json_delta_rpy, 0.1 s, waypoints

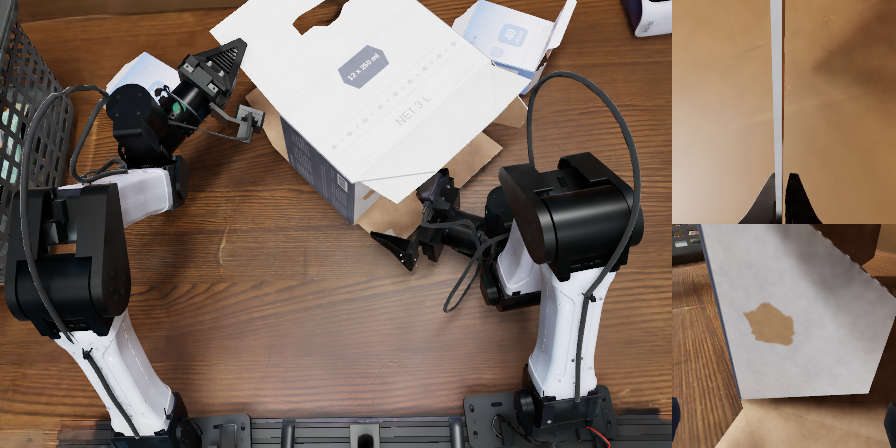R 317 -82 47, 47 86 -18, 87 -49 -8, 100. L 526 120 199, 73 -68 5, 28 23 -93, 2. Camera 9 -30 870, 33 4 -94, -7 -99 -7

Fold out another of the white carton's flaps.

{"right": {"position": {"x": 7.0, "y": 20.4, "z": -3.9}, "rotation": {"roll": -1.0, "pitch": -1.3, "yaw": 0.6}}, "left": {"position": {"x": -0.3, "y": 0.1, "z": 0.5}, "rotation": {"roll": 0.0, "pitch": 0.2, "yaw": -0.4}, "grip": 0.00}}
